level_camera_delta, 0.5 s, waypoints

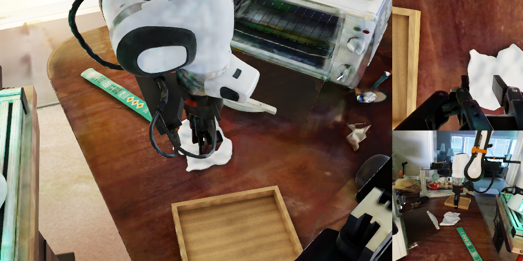R 9 675 580, -1 100 1, -34 -1 94, 36. Camera 740, 0 74 68, 100 0 0

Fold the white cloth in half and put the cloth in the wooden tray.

R512552496499502499501
